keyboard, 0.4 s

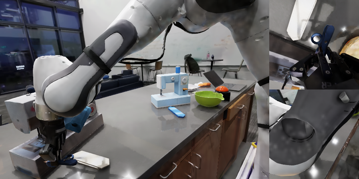R -291 328 374, -17 99 -1, 8 1 -100, 19. Camera 414, -2 25 97, 100 7 0

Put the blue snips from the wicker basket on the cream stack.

> d26 f12 w52 e11 x19
